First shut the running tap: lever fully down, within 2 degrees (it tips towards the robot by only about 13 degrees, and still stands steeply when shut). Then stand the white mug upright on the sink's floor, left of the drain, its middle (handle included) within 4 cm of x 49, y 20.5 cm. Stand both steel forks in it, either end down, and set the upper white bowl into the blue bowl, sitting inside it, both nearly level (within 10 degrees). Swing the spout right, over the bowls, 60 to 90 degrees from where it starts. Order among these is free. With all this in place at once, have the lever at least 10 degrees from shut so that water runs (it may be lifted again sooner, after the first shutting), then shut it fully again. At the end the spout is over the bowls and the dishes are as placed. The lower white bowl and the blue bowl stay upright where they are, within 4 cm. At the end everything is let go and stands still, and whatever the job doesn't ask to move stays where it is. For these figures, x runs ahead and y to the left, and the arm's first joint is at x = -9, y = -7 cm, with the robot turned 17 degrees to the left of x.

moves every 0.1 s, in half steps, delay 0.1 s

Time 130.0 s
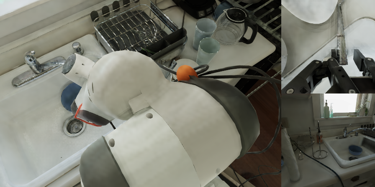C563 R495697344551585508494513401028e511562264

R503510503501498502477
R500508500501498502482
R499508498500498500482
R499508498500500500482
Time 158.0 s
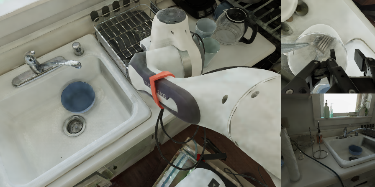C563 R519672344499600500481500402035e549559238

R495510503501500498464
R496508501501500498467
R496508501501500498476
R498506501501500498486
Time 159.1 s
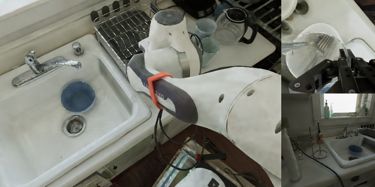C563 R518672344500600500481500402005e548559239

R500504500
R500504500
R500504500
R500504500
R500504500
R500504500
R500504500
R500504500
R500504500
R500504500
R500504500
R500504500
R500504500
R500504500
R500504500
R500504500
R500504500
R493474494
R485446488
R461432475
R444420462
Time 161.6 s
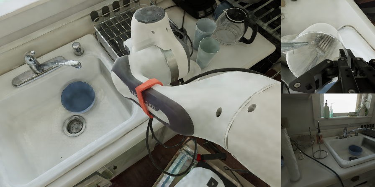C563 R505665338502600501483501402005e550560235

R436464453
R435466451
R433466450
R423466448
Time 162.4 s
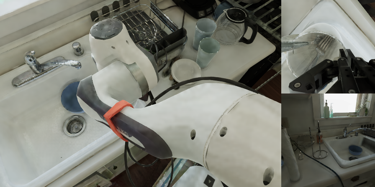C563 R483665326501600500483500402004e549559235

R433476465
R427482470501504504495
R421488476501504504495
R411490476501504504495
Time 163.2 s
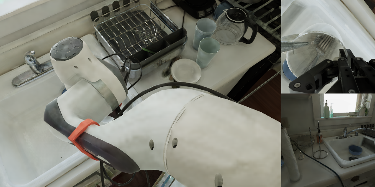C563 R464668316500600500482500402004e543558239

R416490498
R413494501
R408498502
R400502502
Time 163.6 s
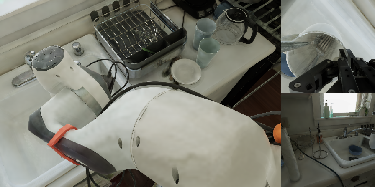C563 R452672313499600501482500402004e535557243

R412498503501504502495
R408502504
R404504503501502504495
R396506502500502506495
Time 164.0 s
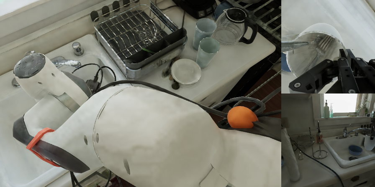C563 R442676312499600501482501402004e527556246

R410500502
R408502502
R404504503
R394508502501502504495
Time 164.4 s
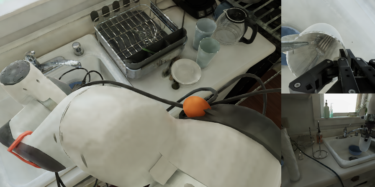C563 R431680311498600502482501402004e517557250

R406502501
R402506500
R399508499498502506495
R390508499498502506495
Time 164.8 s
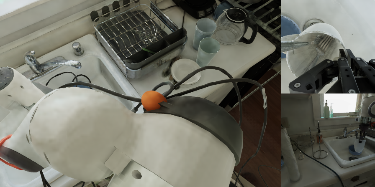C563 R419685310497600503482502402004e506560253

R405504499498502506495
R403508498
R401510498498502506495
R393514496498504506495
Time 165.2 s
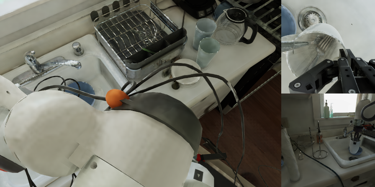C563 R409690309496600503482503402004e498563255

R407508497498502506495
R412520497
R416532498
R420538497496504505495
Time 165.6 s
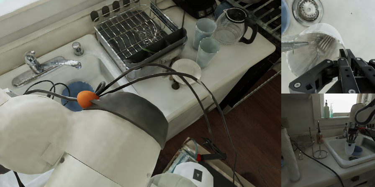C563 R398695309495600504482503402004e489568257

R424550496496504505495
R431558496
R438552498
R449546498
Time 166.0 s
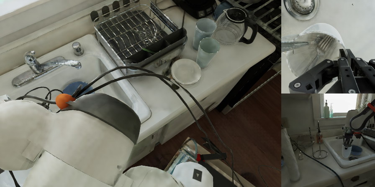C563 R391708308495600504482503402004e480575260

R456536500
R463522500
R469512500
R471506498
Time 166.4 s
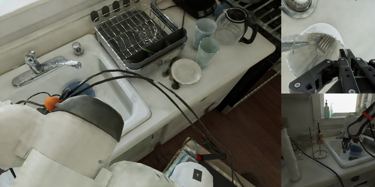C563 R389716308495600505482504402004e475579261

R473500499496502505495
R476498498496502505495
R476490498496502505495
R478492498495502503495
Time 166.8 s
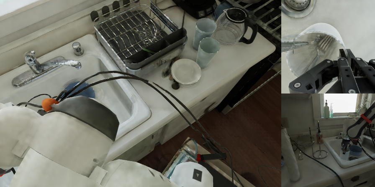C563 R388719308495600505482504402005e473581262

R478498498495502503495
R478504498495502503495
R478506496495502503495
R478506496495502503495
R480506497495502503495
R480506497495502503529
R480506497495502503529
R482506497495502503528
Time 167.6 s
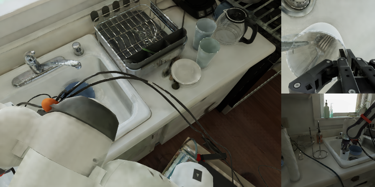C563 R387719308494600505482504402010e472582262

R488502497496502501519
R496496499498500501510
R500492500
R504492499
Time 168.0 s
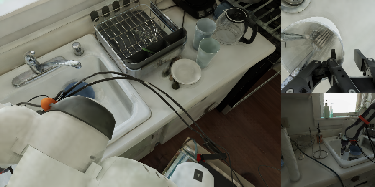C563 R385721308493600503480502402034e471584263

R507492498
R507494498
R507494496
R507494496
R507494496
R507494496
R509496496
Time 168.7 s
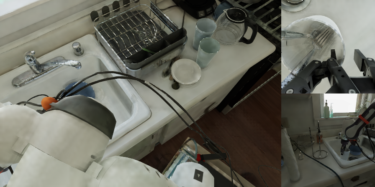C563 R384720308493600504481502402034e471583263

R509498496
R509498496
R507498496
R505500497
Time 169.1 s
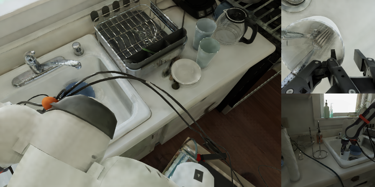C563 R385720308493600503481502402034e472583263

hold
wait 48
R502468499
R503434497
R524392496498510499500
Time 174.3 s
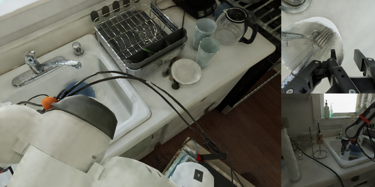C563 R385718308493600503481502402034e473581263

R547360494499518498500
R584356496497532497500
R618370493495542496500
R635400493495544495500
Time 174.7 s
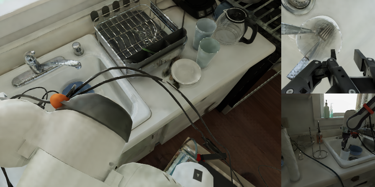C563 R387702310493600503471501404034e480575260

R636424489495542495500
R624442488497538495500
R617450489497536495500
R616454492499536496500
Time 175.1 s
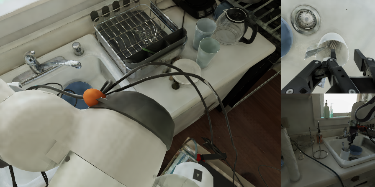C563 R403691311495600501451498413034e493566257

R613456498500534494500
R615458503500534494500
R619460506499536496500
R616462509499534496500
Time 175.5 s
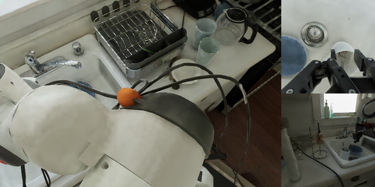C563 R415685312497600500435498424034e503561254

R619466512501536496500
R619470514502536494500
R615474513502534494500
R616480515499534496500
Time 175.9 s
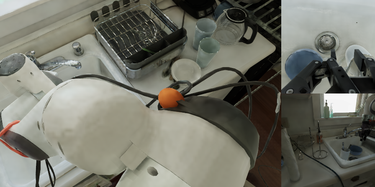C563 R431681316498600498421498439034e514558252

R618482518499536496500
R617486520501536496500
R618486522502534494500
R617488520502534494500
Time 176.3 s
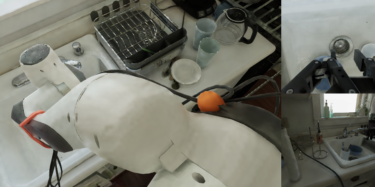C563 R443679319499600497412497453034e521557250

R615488519500534494500
R615490521500536494500
R615490521502536494500
R615490521502536494500
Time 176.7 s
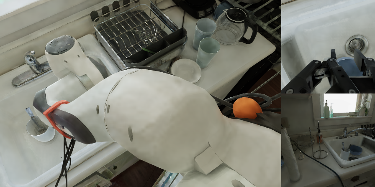C563 R457678324500600495405498470034e527557249

R613490519502536494500
R613490519500536494500
R611490518500534494500
R613490521500534494500
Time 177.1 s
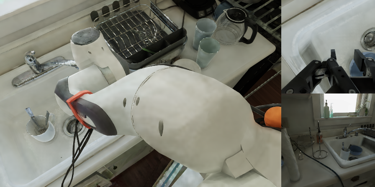C563 R471678329500600493401499489034e532557247

R613492521502534494500
R611492520502536494500
R609492518500536494500
R609492518500536494500
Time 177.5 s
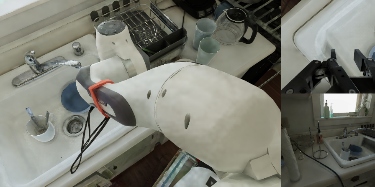C563 R487677334499600491400500510034e536557245

R609492519500534494500
R608490521500534492500
R608490523500534492500
R609488528498534491500
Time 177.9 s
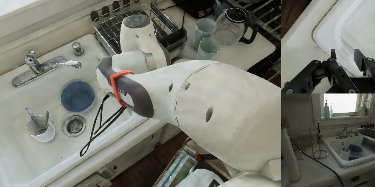C563 R499677338499600490403501526034e537557244

R583488521500526492500
R584490525498524491500
R588494528498526491500
R598496535497530489500
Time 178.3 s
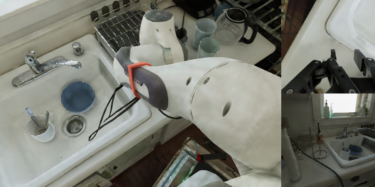C563 R511676341497599490408501540034e538557244

R585498530496524491500
R587498532496524491500
R588498535496526491500
R595500539496528491500
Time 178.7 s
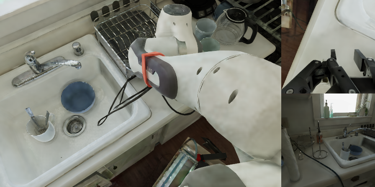C563 R522675346497599489414503551034e538557246

R578500532496524493500
R578500534493524494500
R579502536493526494500
R588502543493528494500
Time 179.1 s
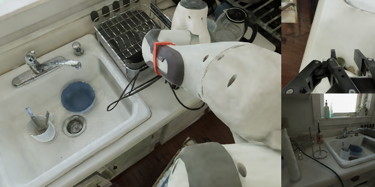C563 R534675351498599489421505562034e536557250

R573502535495522495500
R575504537495522496500
R575504537495522496500
R577504538495520496500
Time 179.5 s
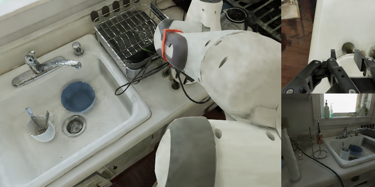C563 R545676357497599488432507573034e532558258

R573504535493518496500
R553504525495510496500
R544506520494508498500
R539506517494506498500
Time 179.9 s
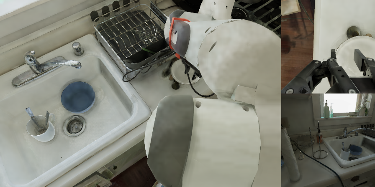C563 R553676362497599488438508578034e530560263

R538504514494506498500
R536502514496504499500
R532502511496504499500
R529502508
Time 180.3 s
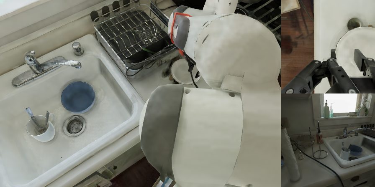C563 R557677364498599487441509580034e528561268

R527502507496504501500
R527502507
R526502505
R520502501
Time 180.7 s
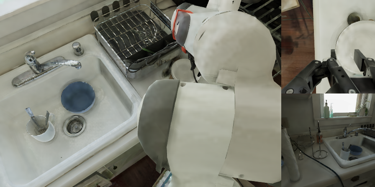C563 R559677366497599487443509582034e527562270

R515502500
R511502497
R509500496
R507500496
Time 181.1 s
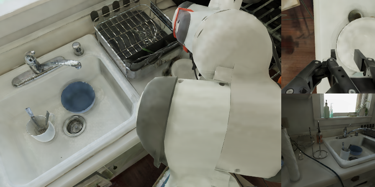C563 R561677366498599486443510582034e527562271

R504500499
hold
hold
R496502501
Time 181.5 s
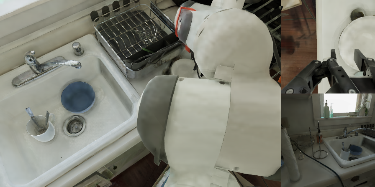C563 R562677366497599485443511581034e527563272

hold
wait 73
R502524499493500494500
R503546497486500490500
R504566495481498486500
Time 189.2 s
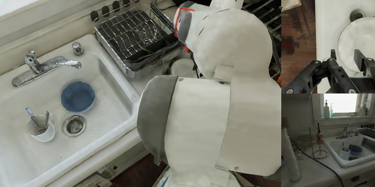C563 R561678366497599485443511582034e527563273

R507574498478498483500
R508570502480496484500
R510556509485498486500
R513542514489498489500
